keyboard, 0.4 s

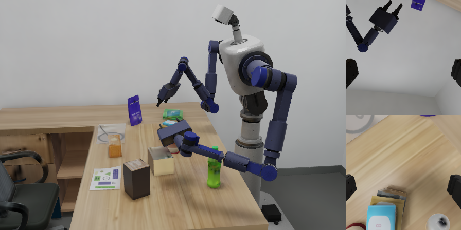R -67 689 2108, -43 86 27, 52 -1 86, 81. L -20 639 1639, -27 -10 96, -92 31 -23, 81. Camera 913, 0 34 94, 100 0 0

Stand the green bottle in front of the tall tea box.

R> s4 L> d4 r2 w3 k1 e1 j2
